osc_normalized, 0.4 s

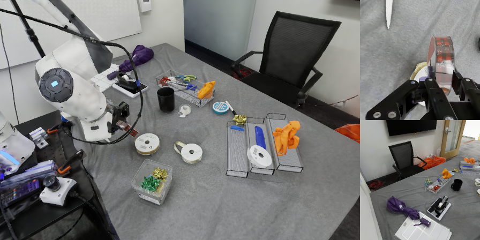R 369 -174 138, 37 40 -84, 87 16 46, 27. Camera 255 -730 624, 41 62 -67, 81 -58 -4

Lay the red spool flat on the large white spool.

[0.156, -0.139, -0.051, -0.016, -0.420, 0.058, 1.00]
